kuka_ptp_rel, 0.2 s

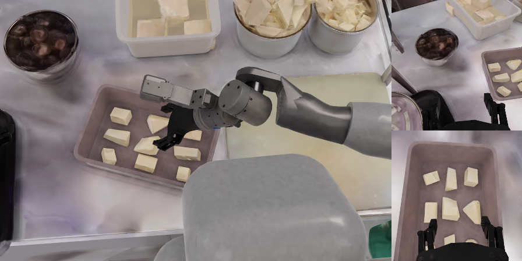R joints 64 24 -80 -100 61 53 2, 394 128 107, 21 61 -77, 96 -26 7, 71. L joints 24 43 -57 -118 -15 58 -71, 360 439 233, 76 -31 -57, -37 -93 1, 72. Camera -32 81 1051, 40 -2 -92, -6 -100 0

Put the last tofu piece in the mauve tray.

R: PTP_REL {A1 0.93, A2 6.15, A3 -0.88, A4 -4.39, A5 0.27, A6 -1.42, A7 1.56}
R: GRIP(72.4)
